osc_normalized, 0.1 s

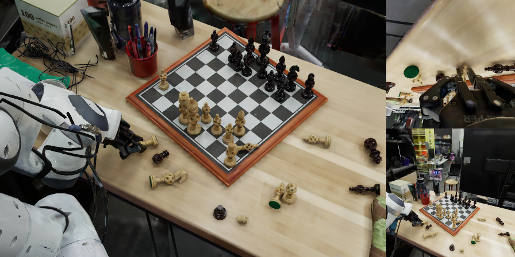R 380 122 17, 45 -38 -81, 64 77 0, 24. Camera -239 -382 1156, 51 29 -81, 48 -88 -1

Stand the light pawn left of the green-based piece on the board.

[0.000, 0.000, 0.000, 0.000, 0.000, 0.000, 1.00]
